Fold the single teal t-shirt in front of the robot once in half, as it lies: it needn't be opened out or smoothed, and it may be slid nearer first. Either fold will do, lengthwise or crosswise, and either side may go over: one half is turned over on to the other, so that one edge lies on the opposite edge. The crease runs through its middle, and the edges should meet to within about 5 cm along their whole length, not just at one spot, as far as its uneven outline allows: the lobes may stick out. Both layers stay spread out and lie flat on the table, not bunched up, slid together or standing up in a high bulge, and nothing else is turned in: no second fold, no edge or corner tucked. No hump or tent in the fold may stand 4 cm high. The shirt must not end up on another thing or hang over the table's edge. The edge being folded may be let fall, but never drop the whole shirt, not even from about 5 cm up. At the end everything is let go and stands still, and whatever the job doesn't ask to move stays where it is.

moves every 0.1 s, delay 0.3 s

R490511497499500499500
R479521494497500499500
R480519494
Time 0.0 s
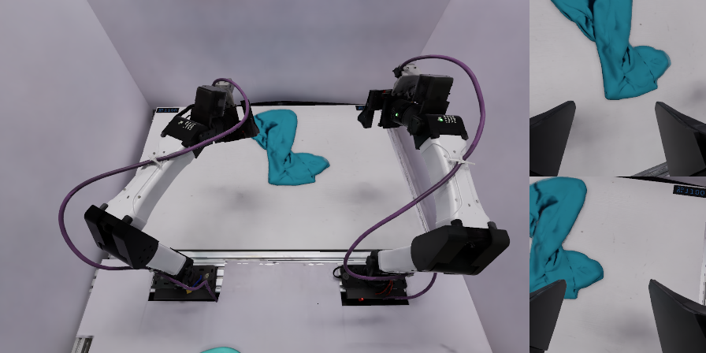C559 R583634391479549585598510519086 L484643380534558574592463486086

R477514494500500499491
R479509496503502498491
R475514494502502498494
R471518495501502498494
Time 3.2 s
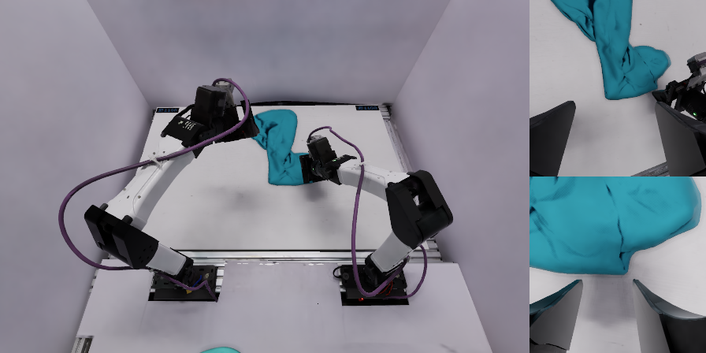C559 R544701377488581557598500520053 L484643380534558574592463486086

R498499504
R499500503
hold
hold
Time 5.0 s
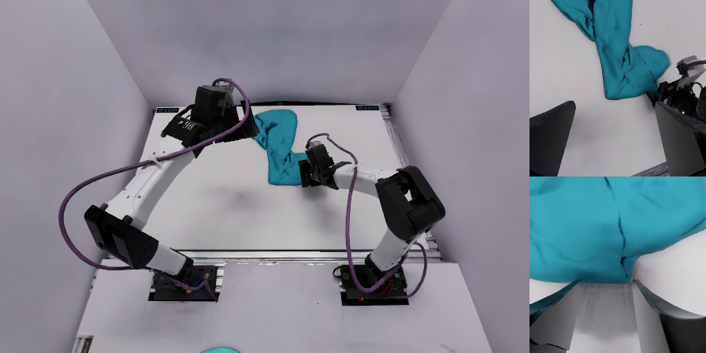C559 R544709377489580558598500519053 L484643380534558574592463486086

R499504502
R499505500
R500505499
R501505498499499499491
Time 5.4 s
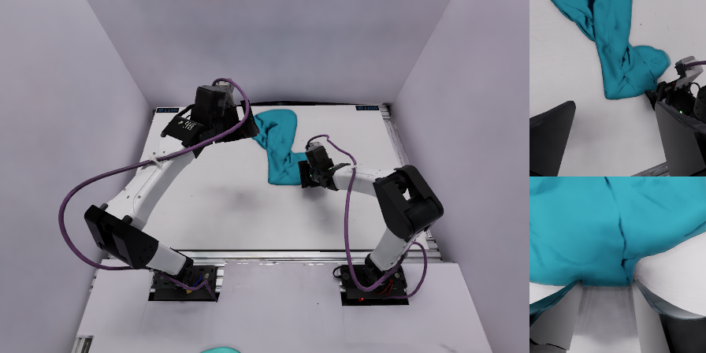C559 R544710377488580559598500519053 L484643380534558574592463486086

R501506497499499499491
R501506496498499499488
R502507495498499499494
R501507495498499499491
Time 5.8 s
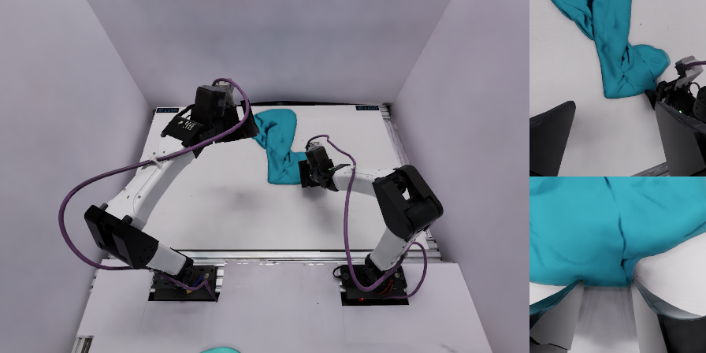C559 R543710378488579561598501519048 L484643380534558574592463486086

R501507495498499499494
R501507494497499499462
R501507494497499499463
R501507494497499499464
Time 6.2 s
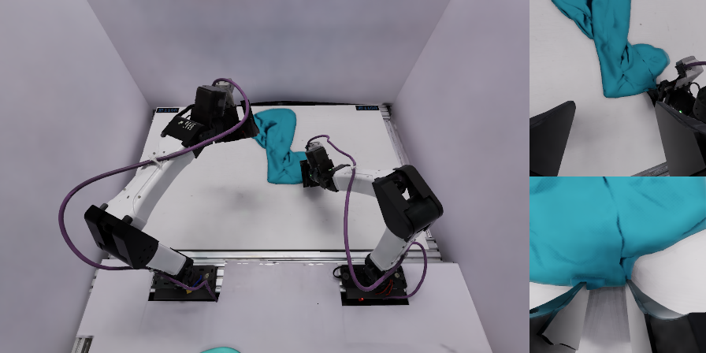C559 R544710378488578561598500519038 L484643380534558574592463486086

R501507494497499499490
R501507494497499499490
R501507494497499499490
R501507494497499499490
R501506494497499499490
R501506494497499499490
R501506494497499499490
R501505494497499499490 L503510511501503501500
R501504494497499499490 L506520522502506503500
R502504494497499499490 L506519522502506503500
R502503492497500499490 L508523529504508503492
R502502491497500499490 L509521531506510503492
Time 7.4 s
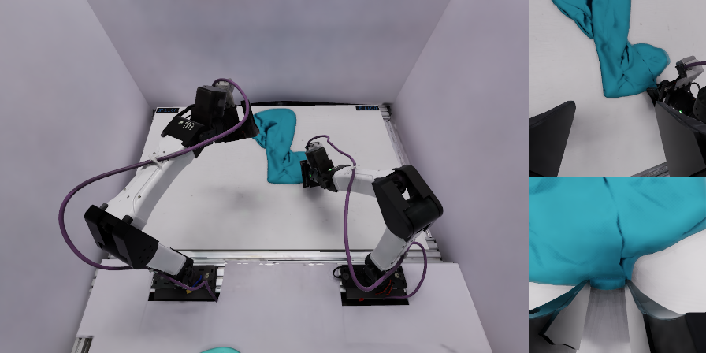C559 R544710378488578562598500519037 L485644381534558574592463486086

R503501490497500499490 L511520535509512502494
R504500488497500499490 L512524538509513503494
R505499485497500499490 L512528538509514503494
R506498483497500499490 L513525538510515503495
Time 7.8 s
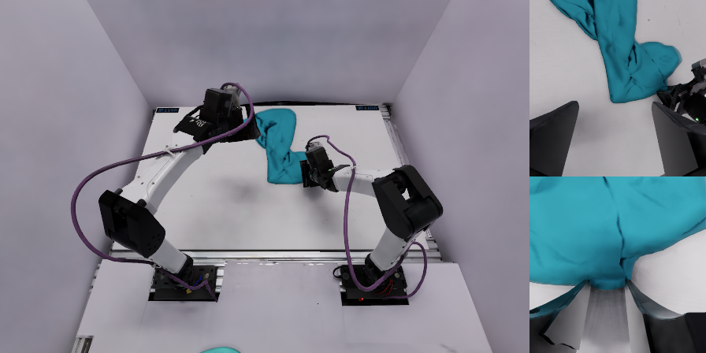C559 R544710378488578562598500519037 L486653387535561571593467482079

R508497479496501499490 L512525537510516503493
R509497478496501499490 L512526536511516504494
R510496477496501499490 L512525536511517504495
R512495475497501499490 L512525535512517504493
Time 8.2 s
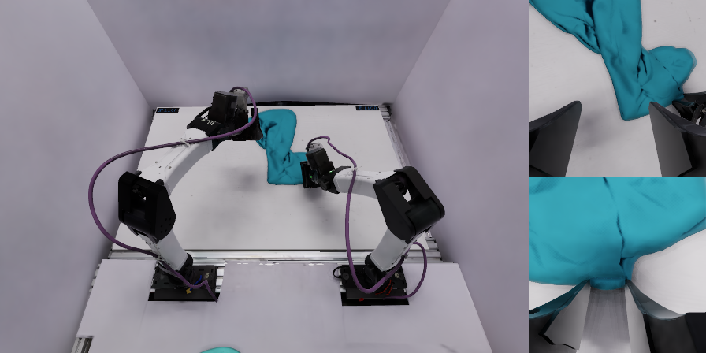C559 R544710377488577562598500519037 L488665397540561569592472472073

R513494473497501499490 L512524534512518504493
R513494473497502499490 L512520535513518503495
R514494471498502499490 L512518534514519503500
R515493469498502499490 L512517534515520503500
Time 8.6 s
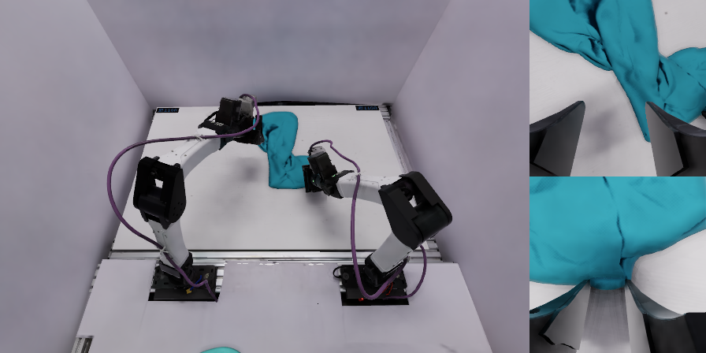C559 R546710372488578561598501519037 L490680404545562564589478459064

R515493468 L511516531515520503500
R516493468 L510516528515519502500
R515493470 L509514524514518502500
R514492473501503500490 L508509521513517501500
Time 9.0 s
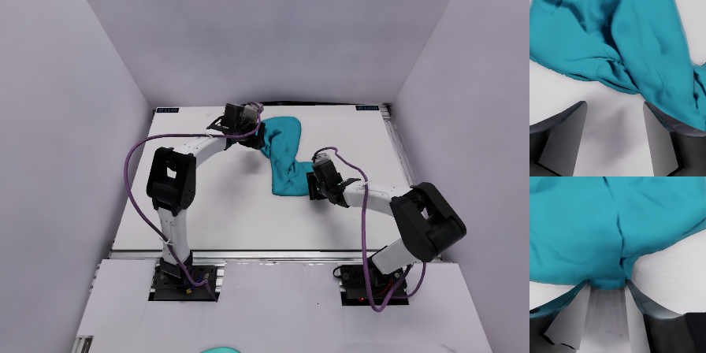C559 R549710363488579560598500519037 L492693410551563559582484446062

R512492478501503500490 L508504519513515501500
R509492487501503500490 L507495518512511499500
R508492491501503500490 L507493516511510499500
R507492492502503500490 L506492515510509499500
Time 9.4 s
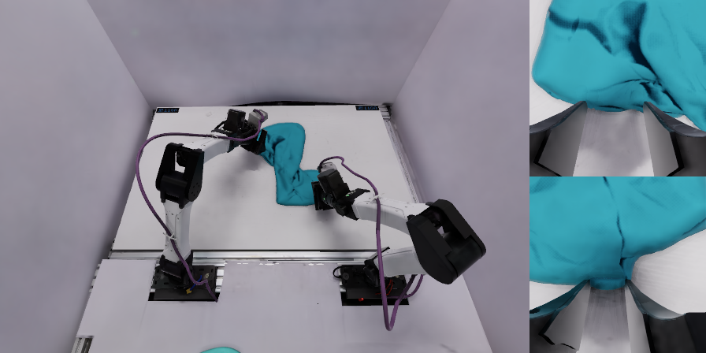C559 R553710353488580559598500519037 L493703414556563554575491434062

R507492491502503500490 L505495514508508499500
R507492491502503500490 L504496513507507499500
R507492493502502500490 L504496512507507498500
R507493494 L504495512507507498500
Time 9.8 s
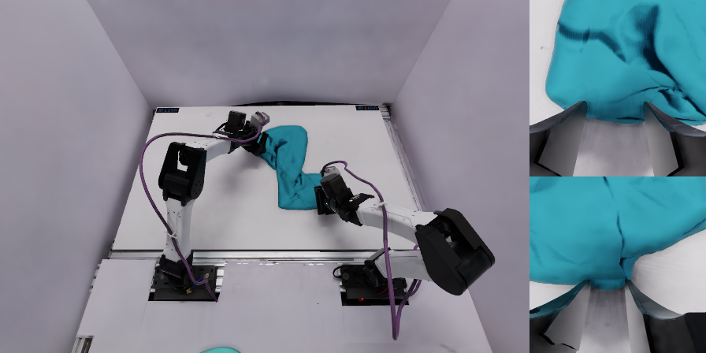C559 R555710349489580558598500518037 L493706415558561553570495428062

R507493493 L504495513508507498500
R505492496 L504494512507506498500
R504493497 L503492512507504498500
R503493500 L502490512506503498500
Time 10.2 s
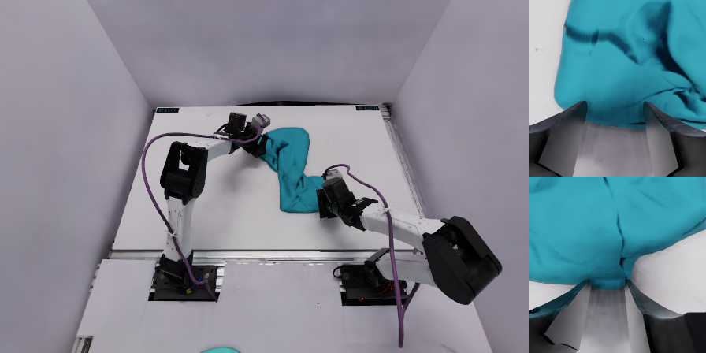C559 R556710347489580559598501518037 L493708415560562551567497426062

R503493501 L503488511506503497500
R503493501 L502489511505503497500
R503493501 L502489510505503497500
R502493502 L502490510504503498500
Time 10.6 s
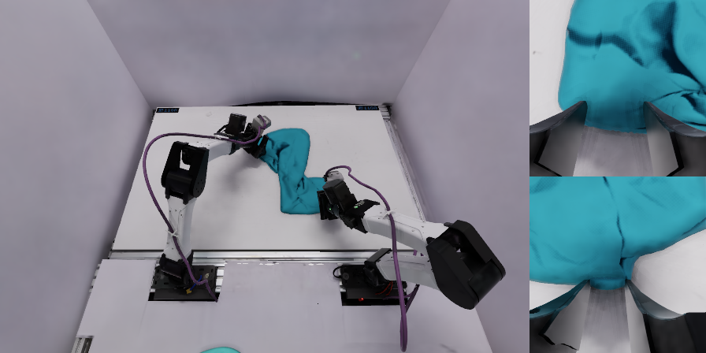C559 R556710345489580559598500518037 L494709416560561551565498424062

R502495502 L502492507503502498500
R501497502 L503496503
R500498503 L502500499
R499497503 L501502498
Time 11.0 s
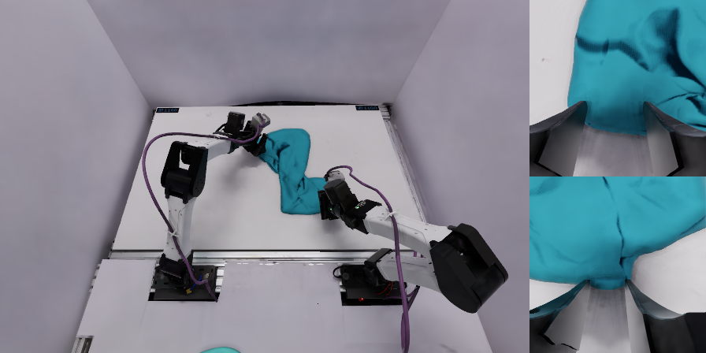C559 R557708345489580559598500518037 L494707418562558552564500423062

R499497503 L500502498
R499497503 L500502498
R498497503 L500502499
R498497503 L500502499
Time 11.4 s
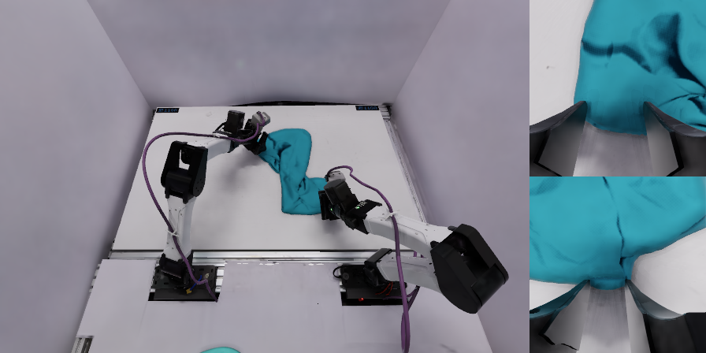C559 R557709345490580559599500517037 L494706419564557552563500423062

R498497503 L500502499
R498498503 L500502499
R498497503
R498497503
R498498503
R498498502
R499499501
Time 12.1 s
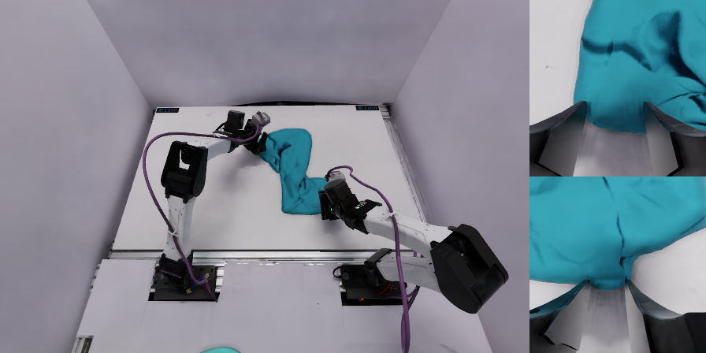C559 R557708345490580559599500516037 L494707419564557552563500423062

R499499501
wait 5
R498487504500500497490 L501504502
R497473508501500495490 L502508504
R495462513501499492490 L503510506
R497461512500498489490 L503510507
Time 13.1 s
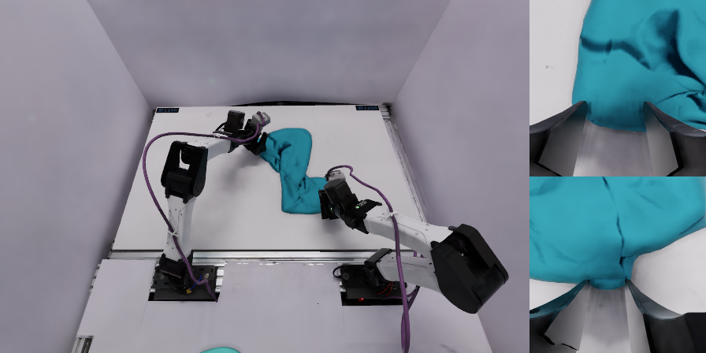C559 R557708345491580560599500516037 L494707419564557552563500423062

R502469507498498487490 L503506508
R503475506496497485490 L502508506
R504478506494495485490 L501512505
R505479508494495485490 L501515503
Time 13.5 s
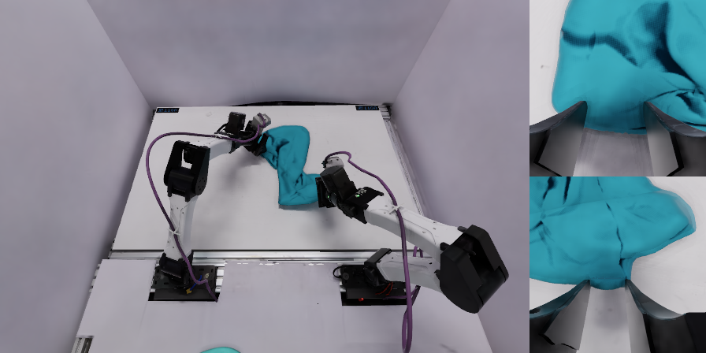C559 R553693353492575565599497516037 L495710420563558551563499423062

R504477512495494486490 L499518501
R503478515495493487490 L497523498
R502480516495493488490 L496527496
R500481519496493490490 L495529494497499502500
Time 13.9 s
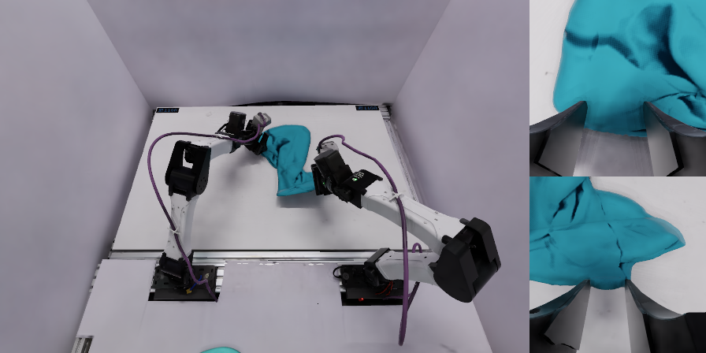C559 R550682359495575566598490519037 L495710422564556553563501422061

R500482522497493491490 L494531491496499503500
R498484522498493492490 L493533489495499503500
R496485526498492494490 L492533488494499504500
R494487528498492495490 L492533487494499504500
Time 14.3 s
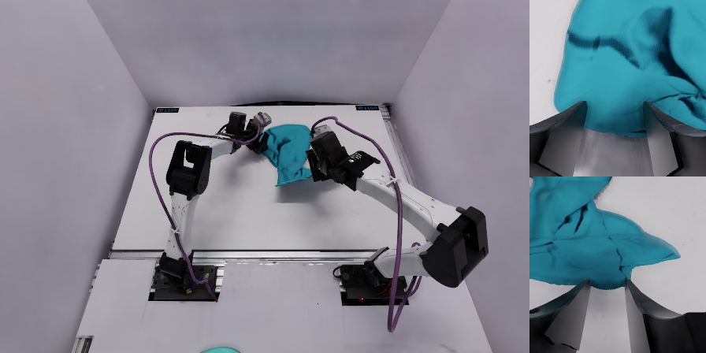C559 R547671367496574567596484524037 L496710423565553554563502422061

R493488529499493496490 L492533487493499504500
R491491531499493497490 L492533487493499504500
R490493533499493497490 L492533486493499504500
R489494534499494498490 L492533486493499504500
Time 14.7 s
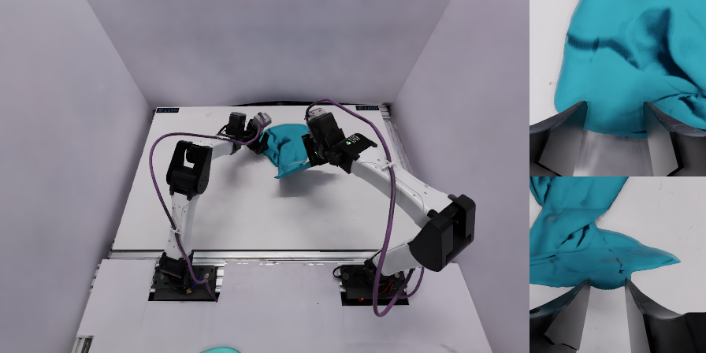C559 R544663377495571570594480528037 L497710424566552555563503422061

R488497536499494498490 L491532486492499505500
R487500536499494498490 L491533486491498505500
R487501536499494499490 L491533486491498505500
R487507538499494499490 L491533486491498505500
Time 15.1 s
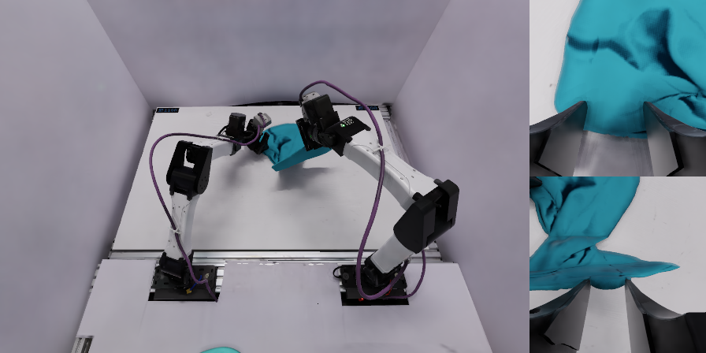C559 R539657388492569572593479530037 L497710424566550555562504422061

R486512539499493499490 L491533486491498505500
R486516537498493499490 L491533486491498505500
R486522537499492500490 L491533486491498505500
R487525533499491500490 L491533486491498505500
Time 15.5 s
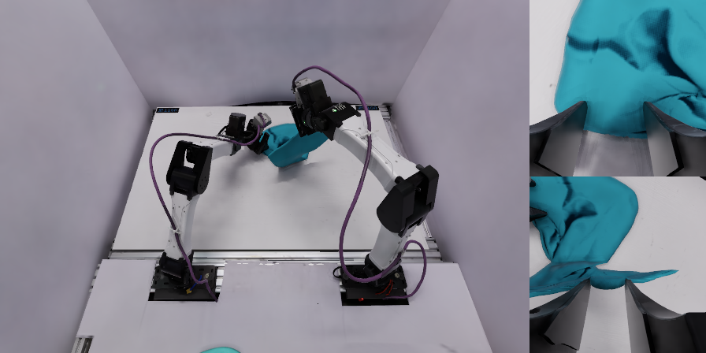C559 R534655401490566574592478532037 L497710424567550555562504422061

R489528529499491500490 L491533486491498505500
R490528524498491498490 L491533486491499505500
R494528516497492497490 L491533486491498505500
R496528512496493496490 L491533486491498505500
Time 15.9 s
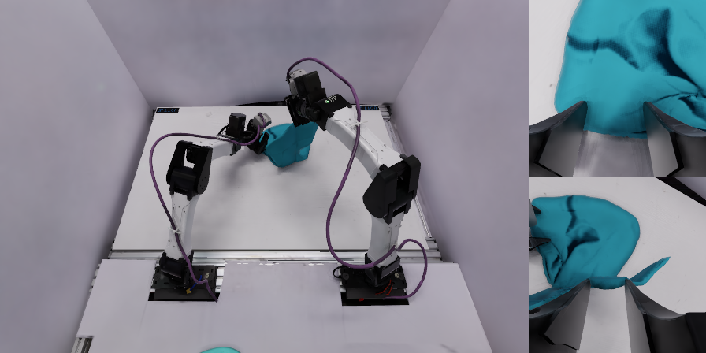C559 R530655412485563576591479535037 L497710424567550555562504422061

R498527509496493497490 L491533486491498505500
R496520510498494499490 L491533486491498505500
R496515511499494499490 L491532486491498505500
R497516513500494499490 L491533486491498505500
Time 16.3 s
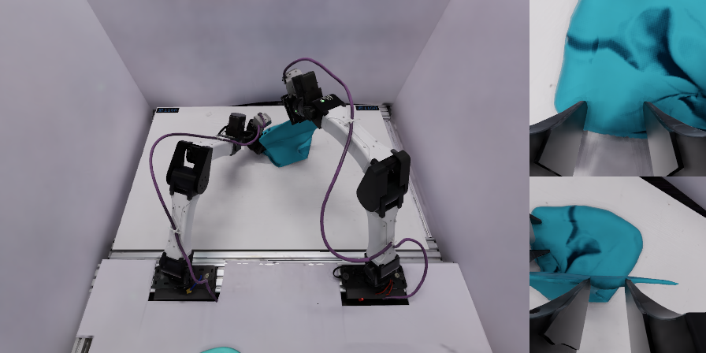C559 R528659417482562576590479539037 L497710424567550555562504422061

R497517513500494499490 L491533486491498505500
R498519512499495499490 L491533486491499505500
R499519510499495498490 L491533486491499505500
R500518508498496498490 L491533486491498505500
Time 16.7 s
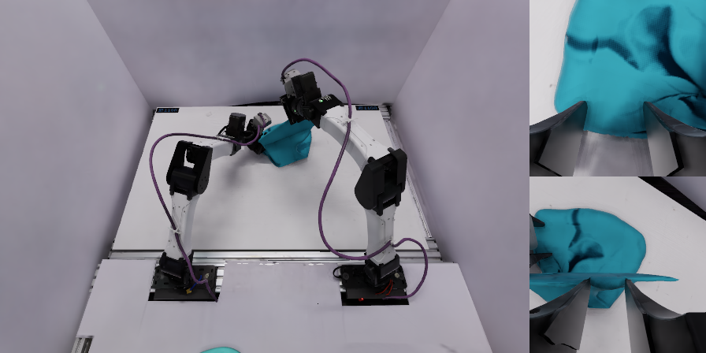C559 R526660420479562576589480541037 L497710424567550555562504422061

R501518505498496497490 L491533486491498505500
R502518503497496497490 L491533486491498505500
R503518503497497497490 L491532486491498505500
R503518503497497497490 L491533486491498505500
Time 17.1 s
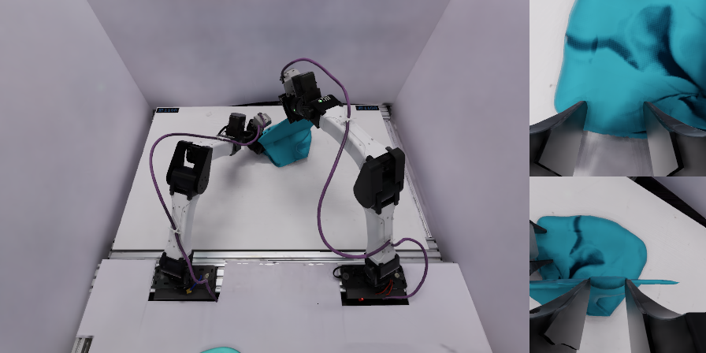C559 R525661422477560577588480542037 L497710424567550555562504422061

R503517502497497497490 L491533486491498505500
R503515500497498496490 L491533486491498505500
R504514498497499496490 L491532486491498505500
R505513497497500496490 L491532486491498505500
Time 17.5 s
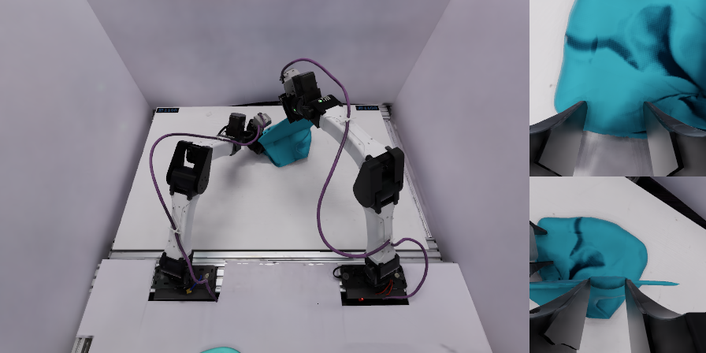C559 R525661423475559576588481544037 L497710424567550555562504422061

R505512497497500496490 L491532485491498505500
R505512496496500496490 L491532485491499505500
R505511496497501496490 L491533485491499505500
R505511496497501497490 L491532486491498505500
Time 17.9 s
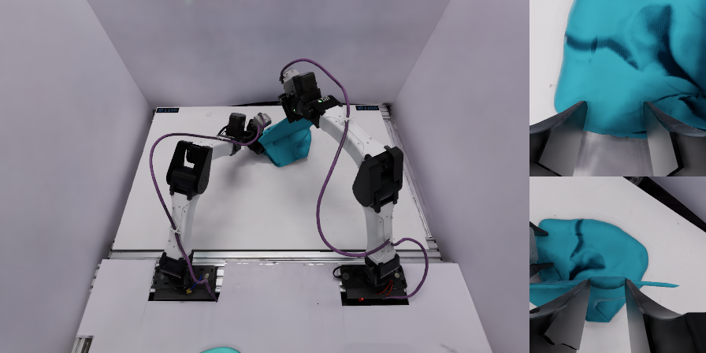C559 R524662423474559576587481545037 L497710424567550555562504422061

R505510496497501497490 L491532486491498505500
R505510496497501497490 L491532486491498505500
R505509497497501497490 L491532486491498505500
R505509497497501497490 L491533486491498505500
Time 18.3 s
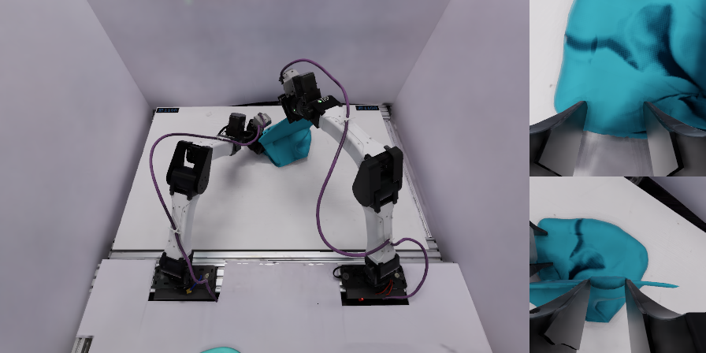C559 R524662423474559576587480545037 L497710424567550555562504422061

R505509497497501497490 L491532486491498505500
R505508497497501497490 L491533485491498505500
R505508497497501497490 L491532485491498505500
R505508497497501497490 L492518491494499503500
R505508497497501497490 L494504497497500501500
R505508497497501497490 L494500499498500501500
R505508497497501497490 L482495497499500501500
R505508497497501497490 L471491495500500500500
R504508498497501498490 L456489493
R504508499498500498490 L443488491
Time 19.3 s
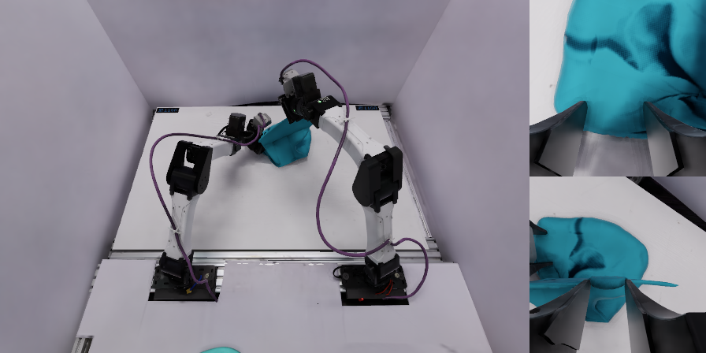C559 R524663423474560576587480546037 L497710424567550555562504422061

R504508500498500498490 L439487492499498502500
R501503506 L441482492
R496482516507501506490 L450476490
R492467523512501511490 L457469488501503501500
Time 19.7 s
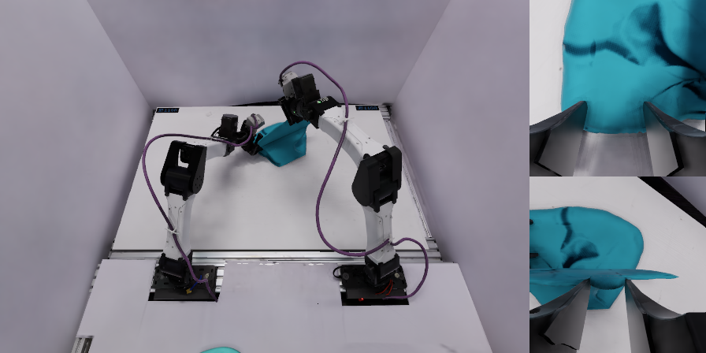C559 R525668422475564573585479548037 L488710423568549555562502422061

R487460527515500514490 L462455489503504499500
R482458531516499516490 L465446491504504499500
R477457533518498517490 L468441491505505498500
R474456534518497518490 L475439491505505498500
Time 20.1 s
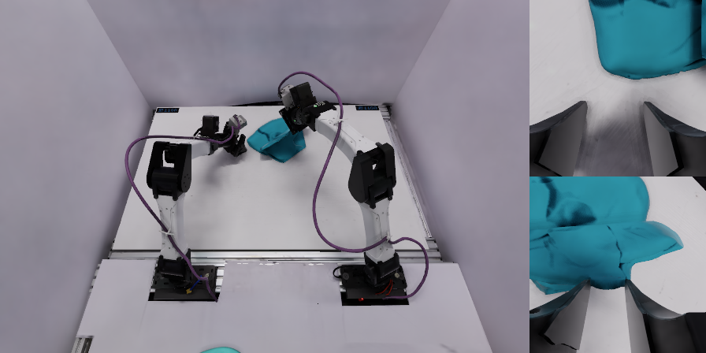C559 R529678422480572567582475551037 L471710421564553555565501424061

R473453533518497519490 L482440493506505498500
R472449532518497519490 L488441496506505498500
R473449530518498519490 L492443498507505498500
R474449527517498518490 L494448499507504498500
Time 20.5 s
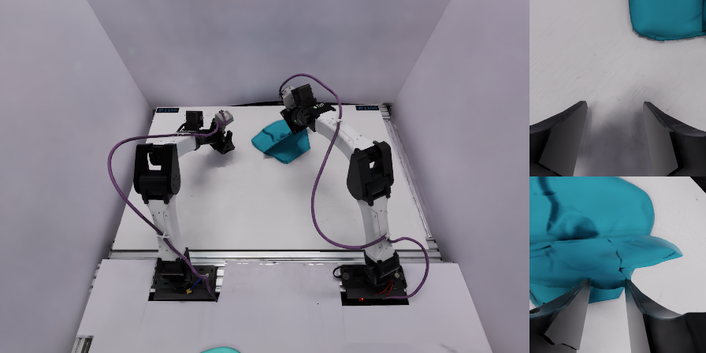C559 R529682425479571567582475552037 L460702418564555555565500424061

R476450524516498517490 L495451499507504498500
R477451523516498516490 L496454499507503498500
R477451522515499516490 L498453500508503498500
R477450521515499516490 L498452501508503498500
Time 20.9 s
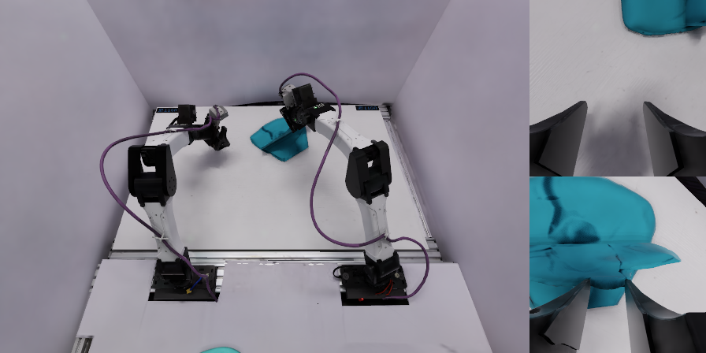C559 R528683429476568569582477552037 L456696417564555554564499423061

R478451521515499516490 L498451502509503498500
R478450521515499516490 L498450503509503498500
R478450521515499516490 L497453501509503498500
R478450519515499515490 L499456501508503498500
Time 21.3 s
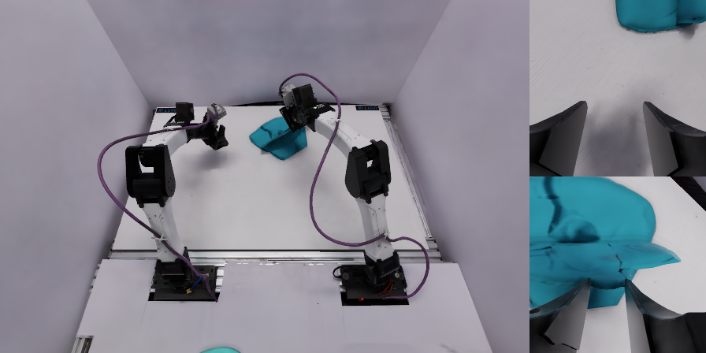C559 R528683430474567569582477553037 L455694417564556553564498423061

R479450519514499515490 L500459501508503498500
R479450518514499515490 L501460501509502498500
R479450518514499515490 L501461501509502498500
R481452517514500514490 L501462501509502498500
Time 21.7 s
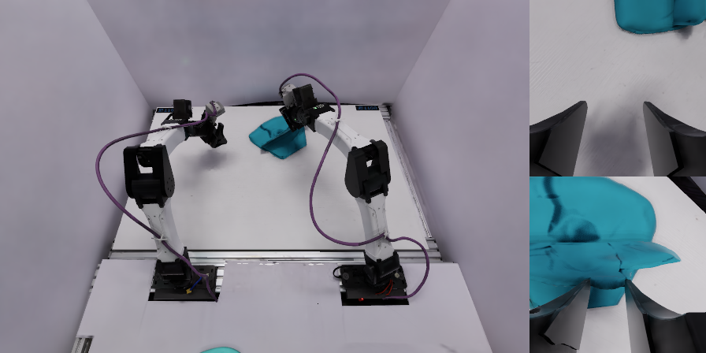C559 R527683431474567570582477553037 L454691417565556552564498423061

R484459513511500512490 L501465501508502498500
R488468509509500509490 L500476501506502498500
R492474505506500506490 L500490502503501499500
R495481503505500504490
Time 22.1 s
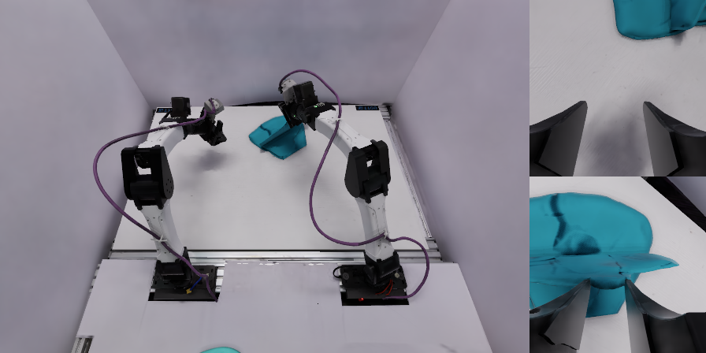C559 R525678433470561573583479552037 L455686417565553554563501423061

R497485500503500502490 L500505501
R499488499 L500505501
R499490498 L500505501
R500492498 L500505501
